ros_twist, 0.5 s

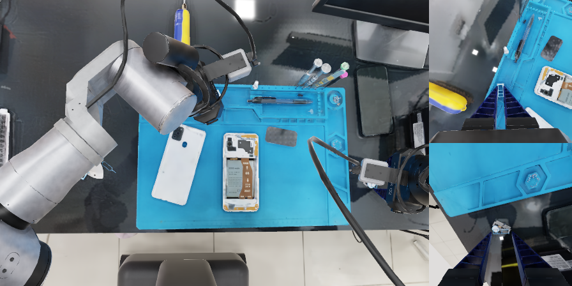R 299 -422 17, 1 3 -100, 98 -21 0, 46. L 472 -62 23, 21 -46 -86, -91 -42 0, 15. Camera 301 11 693, 10 -11 -99, 1 -99 11

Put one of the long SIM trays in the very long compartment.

right_twist: {linear: {x: 0.000, y: -0.001, z: -0.011}, angular: {x: 0.00, y: 0.00, z: 0.00}}
right_gripper: {position: 0.046}
left_twist: {linear: {x: -0.001, y: -0.002, z: -0.014}, angular: {x: 0.00, y: 0.00, z: 0.00}}
left_gripper: {position: 0.010}
